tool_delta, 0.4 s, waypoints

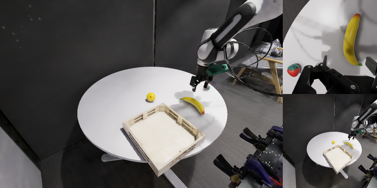R 342 481 715, 0 100 -3, -92 -1 -40, 83. Camera 588, -2 57 82, 100 4 0

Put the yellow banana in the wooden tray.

R519523495501497503501
